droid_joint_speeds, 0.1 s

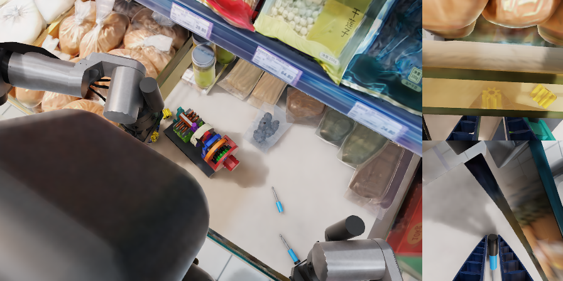R joints -4 -62 23 -116 -54 86 64, 206 -318 17, -11 -1 -99, -88 47 9, 15. L joints -43 57 -62 -112 56 77 -69, 291 195 20, 1 1 -100, 100 10 1, 27. Camera 112 -112 886, 28 18 -94, 54 -84 0

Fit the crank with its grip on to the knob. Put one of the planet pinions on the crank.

[-0.23, 0.02, 0.01, -0.42, -0.05, 0.42, 0.30, 1.00, -0.14, 0.23, 0.17, -0.49, 0.27, 0.32, -0.22, 1.00]
